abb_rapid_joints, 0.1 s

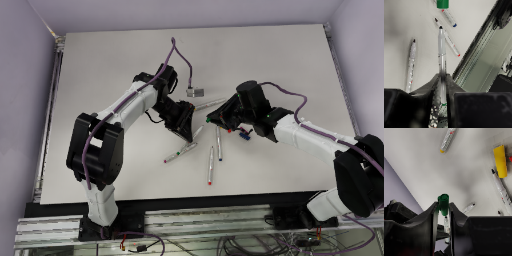R joints 31 96 53 -4 -11 79, 329 -33 93, 48 50 -72, -50 -51 -70, 14. L joints -25 116 85 -58 46 12, 261 50 93, -30 -67 -68, -48 -51 71, 9. Camera -9 60 884, 36 -2 -93, -5 -100 1
T_ROB_R: MoveAbsJ [30.8,95.6,52.9,-4.2,-10.5,79.3], vmax, fine, tool0;
T_ROB_R: g_MoveTo 13.5;
T_ROB_L: MoveAbsJ [-25.1,116.2,84.8,-58.0,46.4,11.8], vmax, fine, tool0;
T_ROB_L: g_MoveTo 9.1;

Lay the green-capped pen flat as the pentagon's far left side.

T_ROB_R: MoveAbsJ [32.0,95.3,52.5,-4.1,-9.6,80.3], vmax, fine, tool0;
T_ROB_R: g_MoveTo 0.0;
T_ROB_L: MoveAbsJ [-25.2,116.2,84.8,-58.0,46.4,11.8], vmax, fine, tool0;
T_ROB_L: g_MoveTo 0.0;
